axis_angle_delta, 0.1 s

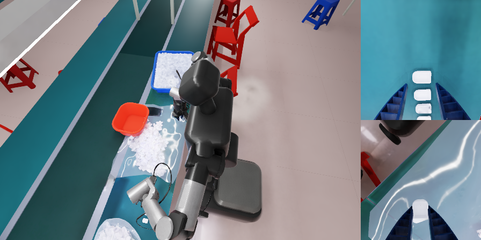R 195 -255 32, -1 0 -100, 65 76 0, 21. L 252 353 23, 0 0 -100, -100 0 0, 42. Camera 31 498 1203, 11 -53 -84, -98 -20 0

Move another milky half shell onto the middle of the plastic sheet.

right position: 0.0 1.6 0.7; rotation: 0.06 0.01 -1.00 1.4; gripper: 1.6
left position: 0.0 0.0 0.0; gripper: 4.4
